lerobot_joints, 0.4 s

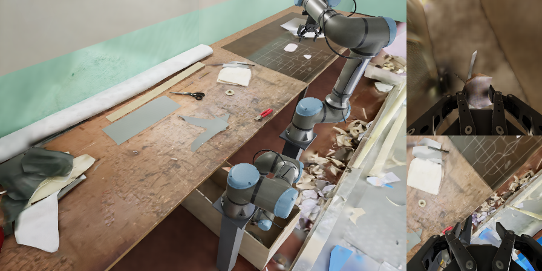R joints -133 -87 -88 -96 91 0, 246 -714 357, -1 0 -100, -70 -72 0, 87. L joints -168 -211 -77 17 108 -59, 22 -39 -678, 32 6 -95, -30 -94 -16, 53. Camera -257 819 962, 48 -54 -69, -75 -67 0
{"right_j1.pos": -133.3, "right_j2.pos": -87.0, "right_j3.pos": -88.0, "right_j4.pos": -96.5, "right_j5.pos": 90.8, "right_j6.pos": 0.3, "right_grip.pos": 100, "left_j1.pos": -168.3, "left_j2.pos": -211.2, "left_j3.pos": -77.4, "left_j4.pos": 17.2, "left_j5.pos": 108.1, "left_j6.pos": -59.5, "left_grip.pos": 61}

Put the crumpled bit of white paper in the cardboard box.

{"right_j1.pos": -133.3, "right_j2.pos": -87.0, "right_j3.pos": -88.0, "right_j4.pos": -96.5, "right_j5.pos": 90.8, "right_j6.pos": 0.3, "right_grip.pos": 100, "left_j1.pos": -166.5, "left_j2.pos": -221.8, "left_j3.pos": -61.3, "left_j4.pos": 13.2, "left_j5.pos": 111.0, "left_j6.pos": -55.9, "left_grip.pos": 15}
